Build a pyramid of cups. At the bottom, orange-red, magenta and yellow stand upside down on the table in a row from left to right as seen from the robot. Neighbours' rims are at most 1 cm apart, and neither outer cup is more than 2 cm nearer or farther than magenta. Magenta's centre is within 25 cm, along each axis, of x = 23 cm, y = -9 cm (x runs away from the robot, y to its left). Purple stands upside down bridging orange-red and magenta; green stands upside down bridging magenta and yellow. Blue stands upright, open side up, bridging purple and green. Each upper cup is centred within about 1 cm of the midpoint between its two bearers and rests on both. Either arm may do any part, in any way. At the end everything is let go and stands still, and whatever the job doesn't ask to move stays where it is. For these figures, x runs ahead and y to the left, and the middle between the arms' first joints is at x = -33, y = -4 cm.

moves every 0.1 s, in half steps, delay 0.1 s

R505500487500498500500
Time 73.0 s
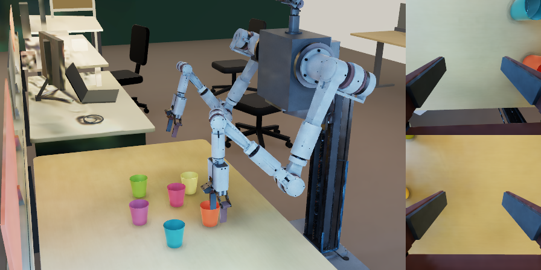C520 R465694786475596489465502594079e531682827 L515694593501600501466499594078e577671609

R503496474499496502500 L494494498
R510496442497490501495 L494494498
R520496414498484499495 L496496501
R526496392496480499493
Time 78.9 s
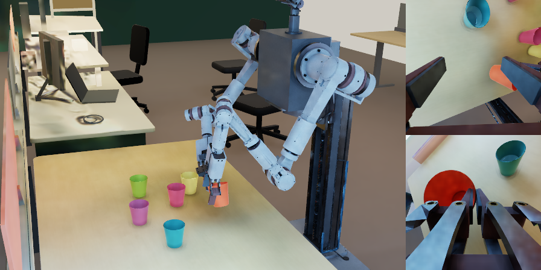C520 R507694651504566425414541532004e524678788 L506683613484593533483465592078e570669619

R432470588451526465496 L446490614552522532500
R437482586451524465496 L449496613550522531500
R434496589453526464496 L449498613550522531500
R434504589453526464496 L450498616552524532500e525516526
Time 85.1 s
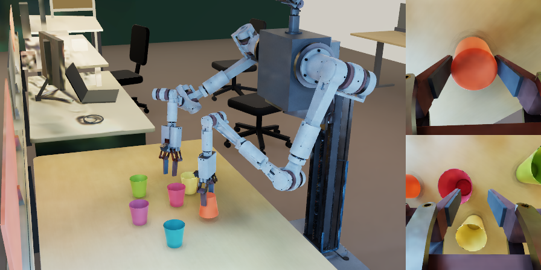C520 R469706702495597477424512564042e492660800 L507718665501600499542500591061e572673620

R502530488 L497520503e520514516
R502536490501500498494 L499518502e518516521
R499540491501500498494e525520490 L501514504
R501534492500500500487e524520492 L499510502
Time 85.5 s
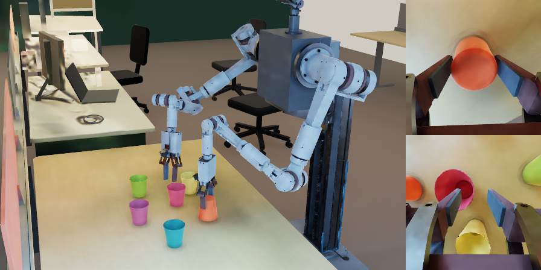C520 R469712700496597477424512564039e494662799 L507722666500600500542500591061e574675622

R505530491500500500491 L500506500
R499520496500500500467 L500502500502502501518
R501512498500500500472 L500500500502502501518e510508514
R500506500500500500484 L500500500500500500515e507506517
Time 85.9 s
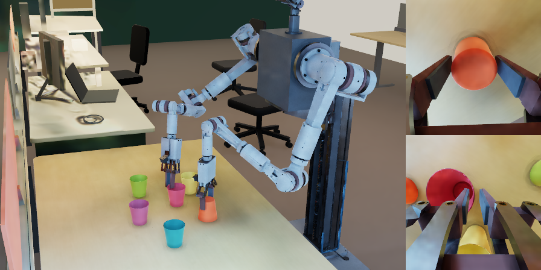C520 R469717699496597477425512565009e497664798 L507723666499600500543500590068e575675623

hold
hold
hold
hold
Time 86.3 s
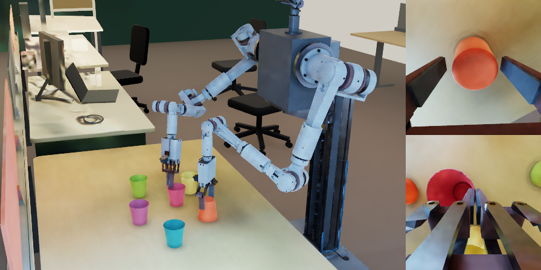C520 R469717699496597476424512564003e497664798 L507723666499600501543499590077e576676624

R500488500 L500482500
R500478500 L500466500
R500454500495502496497 L495430502506500502500
R500434500488506491497 L492396504510500502500
R498428499476512485497 L478388507524500504500
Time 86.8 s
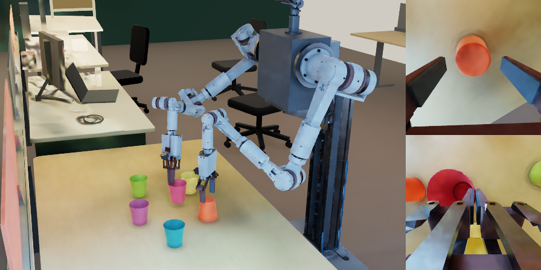C520 R471711698498597474425516564003e497664798 L507712666500600503543497590077e573674625

R500424500465518479497 L467384514538500507500
R501436504457522472497e543540552 L457400512552498510500
R502444505450524467497e563552555 L452414517562498512500
R504458508449526465497 L451434512564498510500e514504484
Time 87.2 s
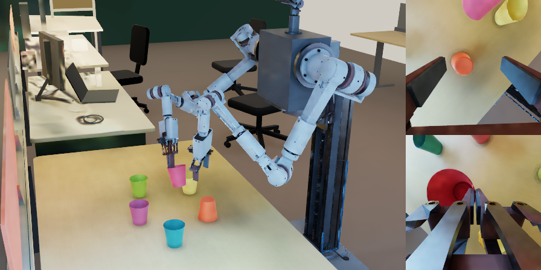C520 R471695697509585448439546565003e502669806 L500690670494594535544471585077e568671626

R501466509451526465497 L451450512564498510500e521508482
R503480510452526463497 L455472507564498510500
R504490508452526463497 L454486511564498510500
R505500508451526465497 L455496512565498509500
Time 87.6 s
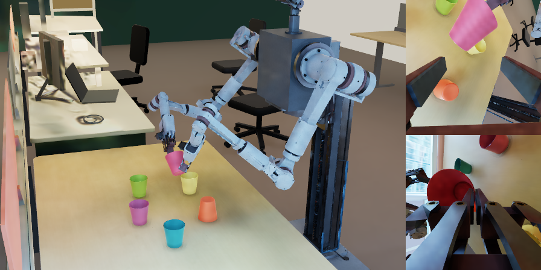C520 R472688698515555418468581549003e520679816 L489680674487565575549438562077e572673625

R505502508451524465497 L454498511563498508500
R506504506450524463497 L455500512563498508500e503500499
R504504506450526463497e619522460 L457498512561500507500e489492494
R507504505458522470497e601512451 L466502505545500506500
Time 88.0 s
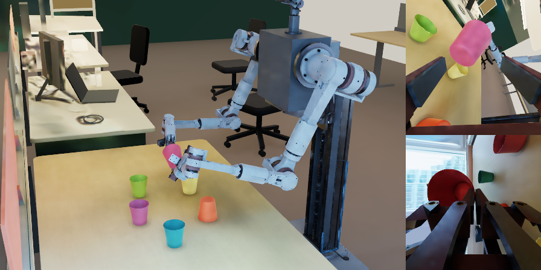C520 R472687700505512401501599512003e545686815 L479679677484516597554419522077e573674627

R503502503461520471497 L475498506533498503500
R501502503473512480498 L486498503518500502500
R502500501485508488497 L495500502506500500500
R499500502495504496497 Le505500487
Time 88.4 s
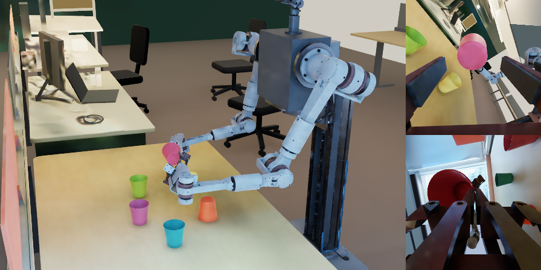C520 R473687700496493400515599492003e558687809 L475679678483501599556418510077e571672627

Le505502487
L503504499
hold
hold
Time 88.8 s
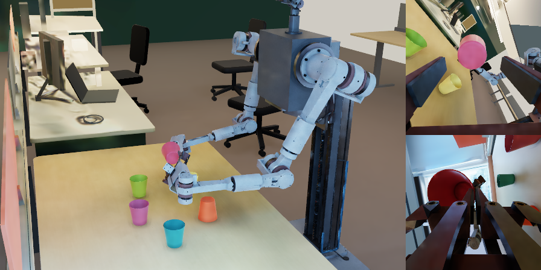C520 R472687700495492400516598491003e559687808 L475678678483501599556418510077e571672626

hold
L497502508
L496500518502500501500
L492500535504502501500
L490502552
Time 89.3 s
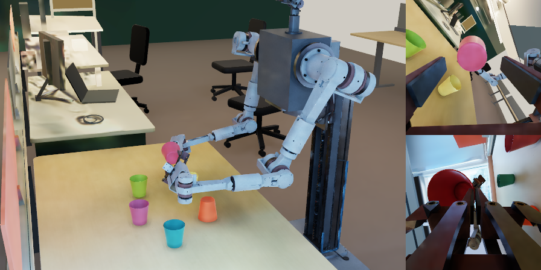C520 R472687700495492400516598491003e559687808 L474678680483499599556418509077e570672627

L491498548e501502509
L493498542e506504500
L499502527
L500500517
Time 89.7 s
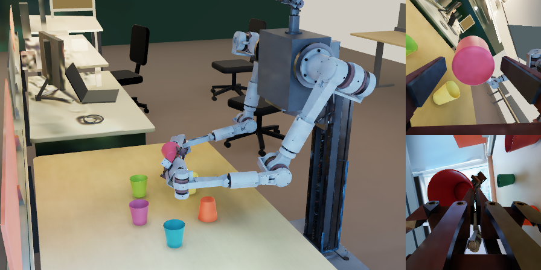C520 R472687700495492400516598491003e559687808 L472678690484499599557418508077e570672630

L499500508502500501474
L501500504502500501474
L499500502500500500481e505502481
L500500500500500500492e506502479
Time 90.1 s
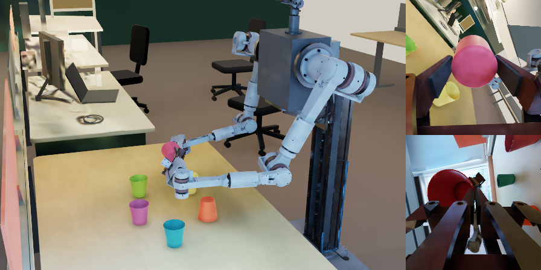C520 R472687701494491401516598491003e559687808 L472678691483498599557418508060e570672630

R500500500500500500529 L503502499501500498492
R500500500500500500529 L500500500501500498492
R500502506500500500523 L502500494
R502502513500500500506 L502500490
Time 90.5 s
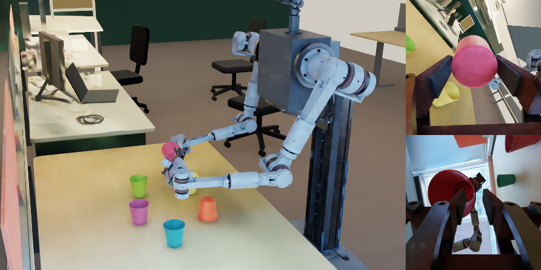C520 R472687701495492400516598491028e559687809 L472678691484498599556418508060e571672628

R504504531506498502500 L508502477492500499490e513502464
R506506547511494506500 L513502469486500497490e521506454
R508506548524490515500 L520506480470500495490
R511506540536484524500 L525506496456500493490
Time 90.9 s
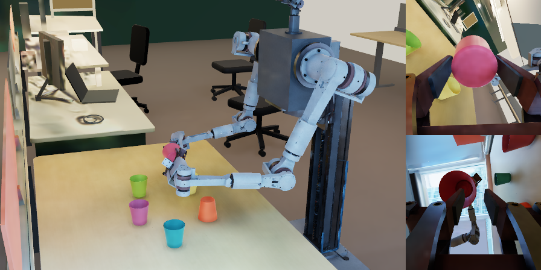C520 R474688708499501400511599501031e556687816 L474679686484511598554418518060e573672621

R513508534545480529500 L535510510443500492490
R510512531550478533500 L537516515437500492490
R513514530553476536506 L539524516437502492490
R510516531552478534506 L540528514438502490490
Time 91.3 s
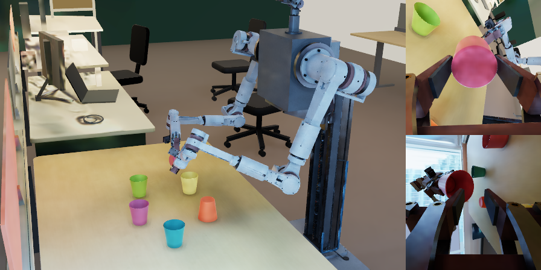C520 R477690714510532406489594531032e544686827 L481683688485549586548428549060e574672616

R510520531552478534506e416478514 L540538512436502490490
R510522531551476535500e417476500 L543544511437504492490e452474517
R511522529552476534500 L543554509436504490490e451474531
R509526529552478534500 L543556511438502490490
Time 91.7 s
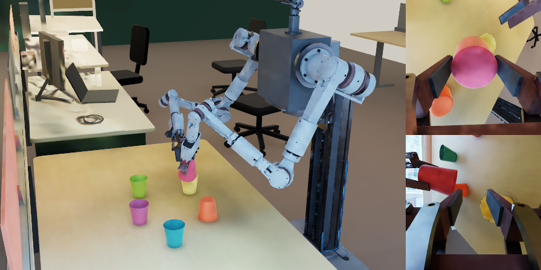C520 R480696721512569429460569560038e527681831 L489692688491585552543456579060e566667616

R509526527551476535505 L540562506439504491490
R511526527552476534505 L540564506442504490490
R507520522543480528505 L533562501456502493490
R507516515536482524500 L528562499470502494490e503512550
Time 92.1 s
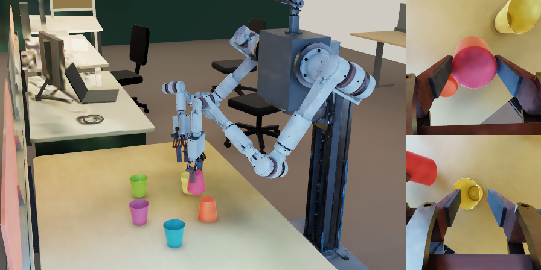C520 R482703729500594466435526571042e511675825 L497706689498600508543494590060e557663627

R505512510524488515500 L520556492482502496490e521524537
R503506503512494509500 L515546499
R501504503505498504500e503502492 L510536495
L508526495
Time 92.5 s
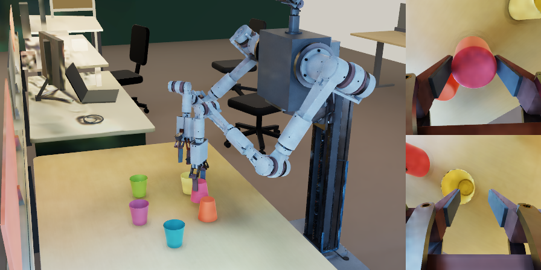C520 R483705731494597478429512570043e506672820 L499715687500600500542501591060e559665632

L505516498e519516518
L504510499e519516524
L506506506
L505504504
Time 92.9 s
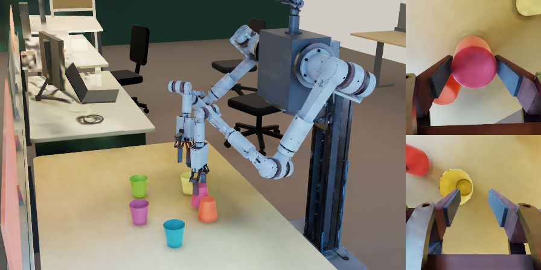C520 R483705731494597477429512570043e506673820 L500717686500600499542501591060e562667634

L505504504
L505504504
L502504501
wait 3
R501506496 L503504499
R502512494 L503510497
R503524492 L503516497
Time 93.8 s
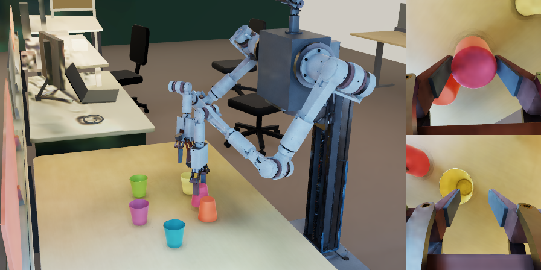C520 R483705731494597477429512570043e507673820 L500718686500600500542500591060e562668634

R502534490 L504522495
R502538490500500500493 L504520495e524518511
R501540492500500500493 L502516494e524518515
R500534494500500500486 L502512501
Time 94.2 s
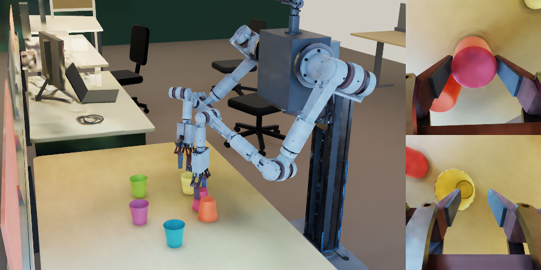C520 R483712728494597477429512570040e509674821 L501722685500600499543501590060e565670634

R500530494500500500490 L502506501
R499520496500500500466 L500502500502500501519
R501512498501500498472 L500502500502500501519
R500506500500500500484 L501502498500500500515
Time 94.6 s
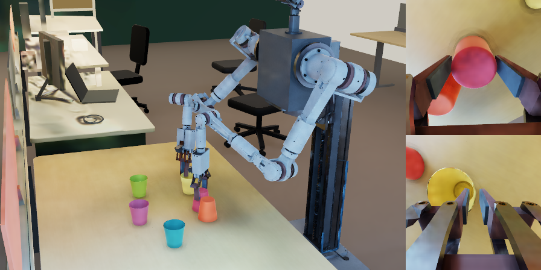C520 R483717727494597477429512570009e511675821 L501723685500600500543500590068e566671635

Le505504508
Le505504508
hold
hold
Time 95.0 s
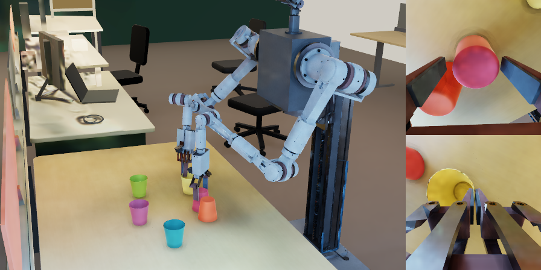C520 R483717727494597477429512569003e511675821 L501723684500600500543500590077e567671635

hold
R501488498 L500484500
R500478500 L500468500
R498454495495502496497 L496432501506500502500
R497434490488504491497 L494404500509498503500
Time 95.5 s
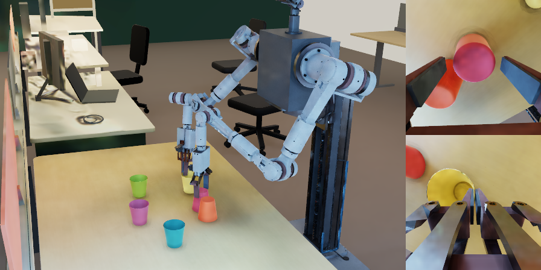C520 R483715727495597477429513570003e511675821 L502718684500600500543500590077e566671636

R490424481476512485497 L484392498523498506500
R488424474465518479497 L475392498537498509500
R487434470457522472497 L469404493550496514500
R486442469451524465497 L464414489562494516500e529514444
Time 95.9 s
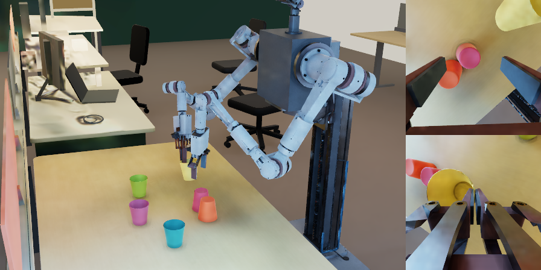C520 R483699721505590457439537570003e512675820 L497695685495597522542482589077e564669634

R486456469451526465497 L463434485563494514500e543520441
R486466469451526465497e583536500 L463448480562494516500
R488480468451526465497e594536492 L464468481563492514500
R489488466449526465497 L464484481564492512500
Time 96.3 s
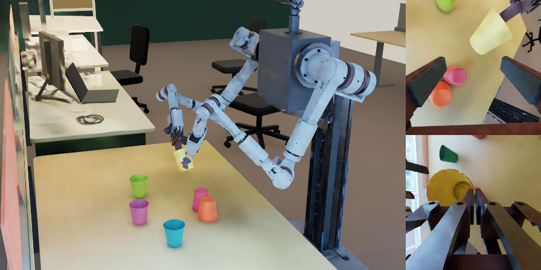C520 R479689715513565425466574558003e525681823 L489681684483574565545447572077e572673626

R490496469449524465497 L466496483564494512500
R488500468450524463497 L464500483564494512500e547522504
R489500466450526463497 L464500483564494512500e532514505
R489500466452526463497 L467504480562494512500
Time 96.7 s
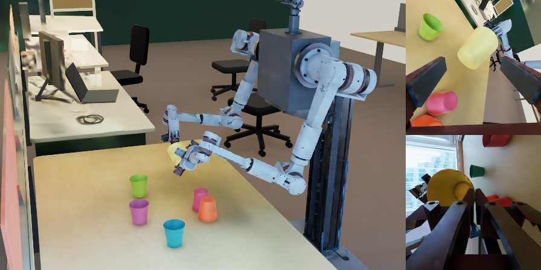C520 R476687707509528405496596528003e545686818 L482678681474533591550424542077e582678627

R491502471457522467497 L469502485554494511500
R492500474461518473497 L474500489546496508500
R494500481473512482497 L483502494532498505500
R498500489485508488497 L489502496518498502500
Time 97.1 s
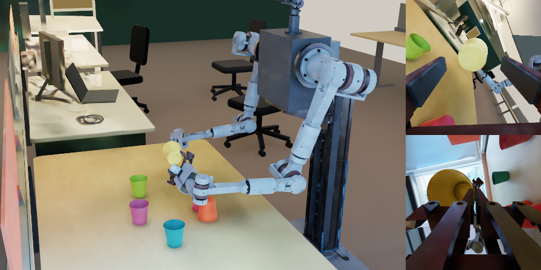C520 R474687701497497400519598497003e559687807 L476679678470496595555418514077e582678630

R498500495493504495497 L496500499506498502500e502500488
Le507502486
hold
hold
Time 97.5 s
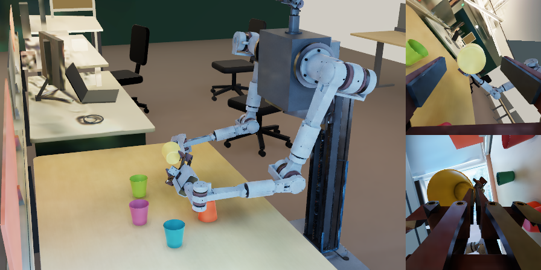C520 R473687700494493400522597492003e562687804 L475678678469490595556418510077e582678629

hold
L498502510
L496502518502500501500
L493504536504502501500
L492504550
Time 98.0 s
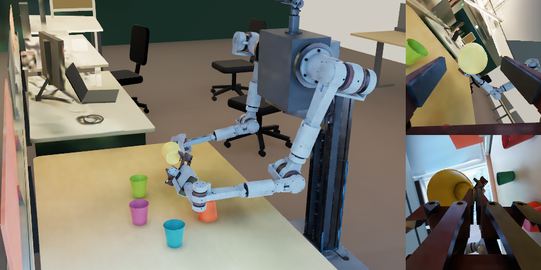C520 R473687700494493400522597492003e562687804 L474678680469489594556418509077e582678630

L493502549e502502507
L495500543e505504498
L498502529
L500500517
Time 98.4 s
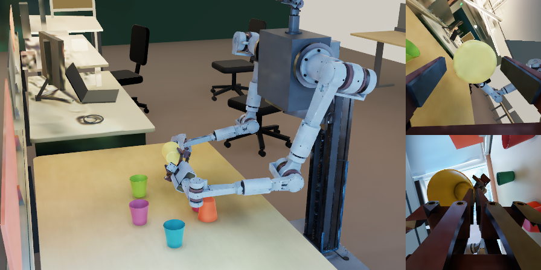C520 R473687700494493400522597492003e562687804 L473679690470489595557418508077e581678633

L499500508503500499474
L499500502503500499474e505500481
L500502500500500500481e506500479
L503504499497500501491
